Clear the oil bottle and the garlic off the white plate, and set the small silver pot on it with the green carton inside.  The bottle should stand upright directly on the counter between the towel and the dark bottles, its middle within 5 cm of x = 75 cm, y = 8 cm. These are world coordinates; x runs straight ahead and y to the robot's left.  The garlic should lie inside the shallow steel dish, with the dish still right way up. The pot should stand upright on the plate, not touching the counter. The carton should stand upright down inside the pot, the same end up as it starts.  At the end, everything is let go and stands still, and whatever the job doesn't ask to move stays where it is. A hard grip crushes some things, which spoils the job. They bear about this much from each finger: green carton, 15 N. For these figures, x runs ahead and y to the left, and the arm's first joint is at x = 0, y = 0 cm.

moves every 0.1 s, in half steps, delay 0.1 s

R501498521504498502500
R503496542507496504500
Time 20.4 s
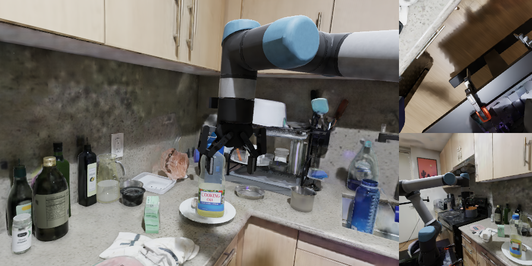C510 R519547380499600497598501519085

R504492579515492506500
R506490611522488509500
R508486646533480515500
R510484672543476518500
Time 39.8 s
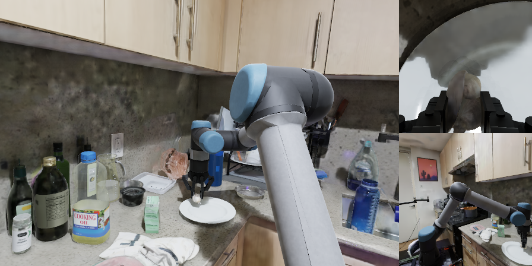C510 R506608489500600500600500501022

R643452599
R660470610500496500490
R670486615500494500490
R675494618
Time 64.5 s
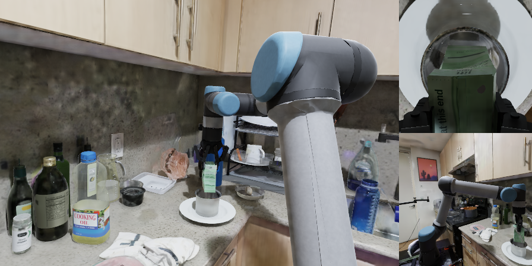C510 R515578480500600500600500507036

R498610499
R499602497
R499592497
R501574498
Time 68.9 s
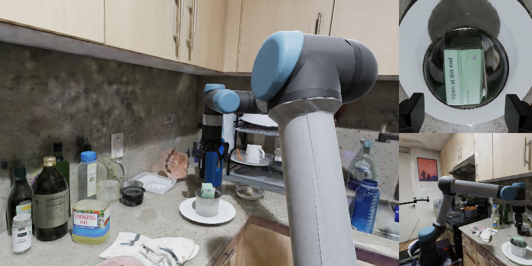C510 R515574479500600500600500507058

hold
hold
hold
hold
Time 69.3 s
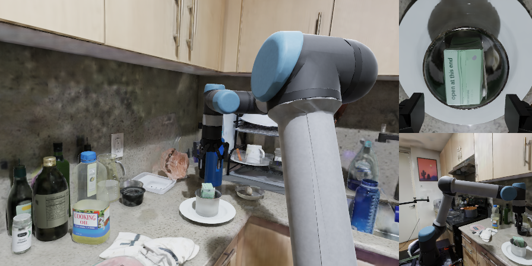C510 R515575479500600500600500507058

done
